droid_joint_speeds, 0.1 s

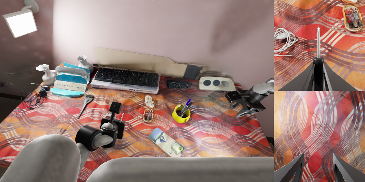R joints -37 81 -51 -94 0 -9 -60, 421 -390 166, -2 21 -98, 100 8 0, 45. L joints 33 42 -5 -148 33 55 15, 391 139 102, 63 -22 -75, -29 -96 4, 14. Torso joints 691. Base. Camera 66 58 673, 69 0 -72, 0 -100 0

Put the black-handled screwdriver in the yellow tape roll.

[0.00, 0.00, 0.00, 0.00, 0.00, 0.00, 0.00, 0.51, -0.27, -0.48, -0.83, 0.27, -1.03, -0.17, -0.38, 1.00, 0.000, 0.000, 0.000, 0.00]
